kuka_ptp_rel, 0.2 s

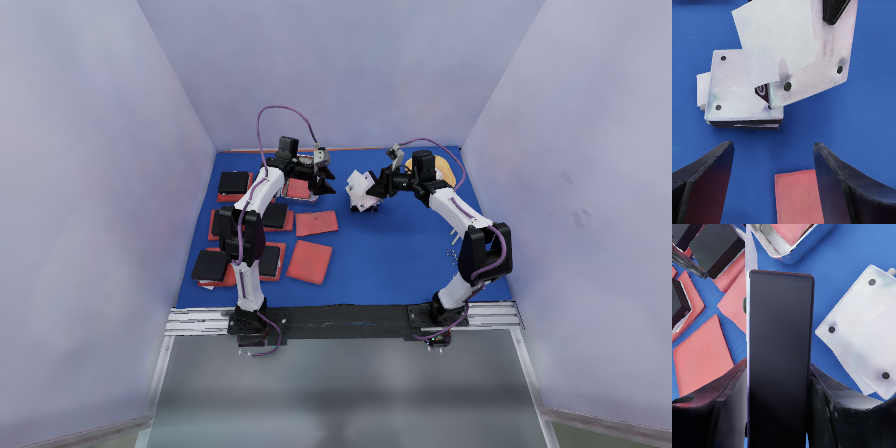R joints 12 96 71 -9 -47 7, 401 -95 198, 41 83 -38, 65 -56 -51, 32. L joints -15 117 102 -34 64 46, 430 39 201, 3 -94 -34, -100 -4 1, 56. Camera -140 45 955, 47 -1 -88, -4 -100 0

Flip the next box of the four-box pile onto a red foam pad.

R: PTP_REL {A1 1.03, A2 -2.07, A3 -3.22, A4 2.33, A5 -2.13, A6 -3.07}
R: GRIP(16.1)
L: PTP_REL {A1 0.55, A2 -3.06, A3 -1.17, A4 -2.97, A5 0.49, A6 1.23}
L: GRIP(57.0)
